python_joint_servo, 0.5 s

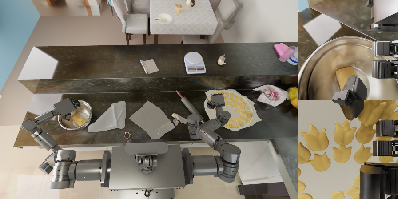R joints -40 108 -11 84 28 -51 64, 543 -619 38, -4 -23 -97, -77 62 -12, 28, tips -59 -72 132, -66 -109 132, -40 -120 126, -6 -90 63. L joints -93 -50 -146 93 -100 -102 -91, 443 548 195, 10 36 -93, 92 -39 -6, 22, tips -57 92 119, -57 117 115, -35 143 124, -11 105 32. Camera -102 6 1257, 50 -3 -86, -4 -100 2
right.servo_j([-0.705, 1.885, -0.198, 1.471, 0.488, -0.887, 1.113])
right.gripper.move(0.028)
right.move_thumb(-0.059, -0.072, 0.132)
right.move_index(-0.066, -0.109, 0.132)
right.move_middle(-0.040, -0.120, 0.126)
right.move_ring(-0.006, -0.090, 0.063)
left.servo_j([-1.627, -0.872, -2.544, 1.623, -1.740, -1.788, -1.591])
left.gripper.move(0.022)
left.move_thumb(-0.057, 0.092, 0.119)
left.move_index(-0.057, 0.117, 0.115)
left.move_middle(-0.035, 0.143, 0.124)
left.move_ring(-0.011, 0.105, 0.032)

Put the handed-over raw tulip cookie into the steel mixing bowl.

right.servo_j([-0.832, 1.906, -0.384, 1.521, 0.515, -0.819, 1.271])
right.move_thumb(-0.059, -0.072, 0.131)
right.move_middle(-0.039, -0.120, 0.126)
left.gripper.move(0.024)
left.move_index(-0.057, 0.116, 0.114)
left.move_middle(-0.034, 0.142, 0.123)
